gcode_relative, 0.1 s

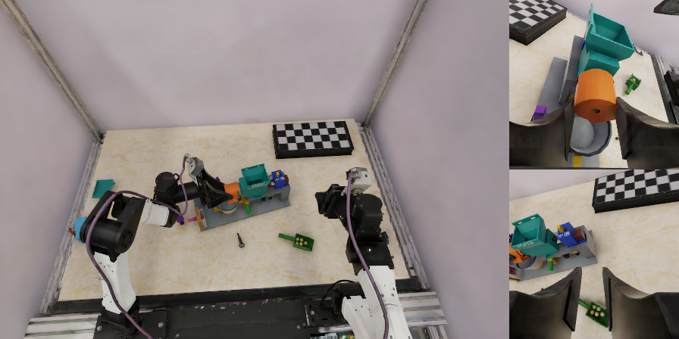R 283 -271 226, 94 20 -30, 10 -95 -31, 30. L 369 19 132, 22 -98 0, -90 -20 38, 53. Camera -131 -43 983, 56 -3 -83, -6 -100 0

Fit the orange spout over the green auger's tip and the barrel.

T2 G91 G1 X0.0 Y0.0 Z0.0 A0.0 B0.0 C0.0 S11.6
